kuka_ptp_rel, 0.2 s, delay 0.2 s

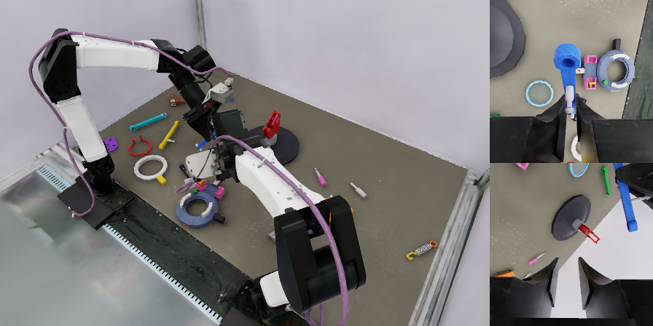R joints 59 69 52 -29 10 -91, 230 -47 184, 47 49 -73, 38 64 67, 27. L joints -23 89 71 -51 40 43, 260 99 155, -1 -70 -72, -96 -20 21, 11. Camera -230 -399 776, 54 42 -73, 60 -80 -1

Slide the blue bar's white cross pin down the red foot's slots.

R: PTP_REL {A1 -6.02, A2 4.36, A3 2.77, A4 0.72, A5 -8.71, A6 1.92}
R: GRIP(69.1)
L: PTP_REL {A1 4.42, A2 -4.98, A3 -5.06, A4 6.88, A5 1.64, A6 -1.42}
L: GRIP(0.0)
